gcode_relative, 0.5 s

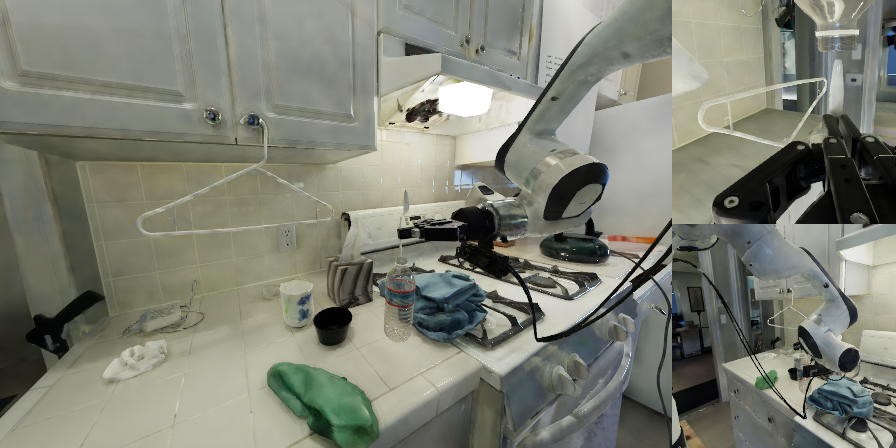R 556 -17 250, 55 83 -11, -84 55 0, 8. Camera 253 339 350, 84 -52 -16, -53 -85 -4

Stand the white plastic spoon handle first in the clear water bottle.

G91 G1 X-0.6 Y-0.3 Z-1.4 A0.0 B0.0 C0.0 S0.0
